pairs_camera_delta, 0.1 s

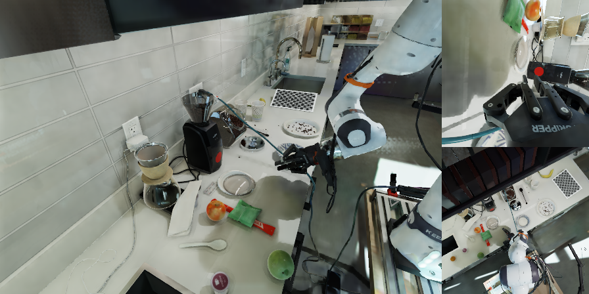R 229 73 834, -83 34 45, -52 -77 -37, 22. Camera 640, -3 -83 -55

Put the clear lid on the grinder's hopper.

position x=-28 y=+12 z=-11 rotation rx=+0.7 ry=+0.6 rz=+0.8 grip=+1
